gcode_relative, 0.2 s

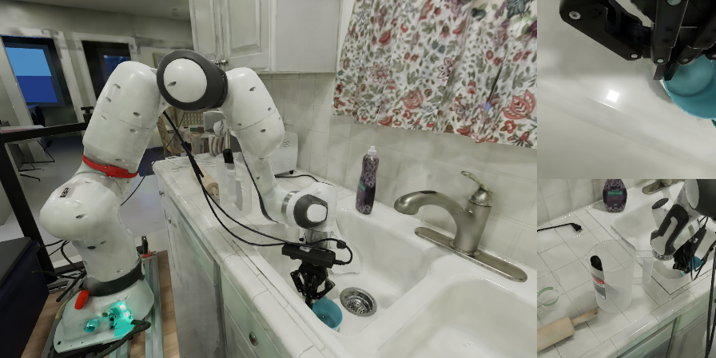R 454 -206 62, -30 -30 -91, 53 -84 10, 5. Camera 123 -612 658, 41 83 -38, 89 -45 0

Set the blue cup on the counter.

G91 G1 X3.4 Y4.4 Z27.6 A-0.1 B-0.1 C-6.3 S0.0
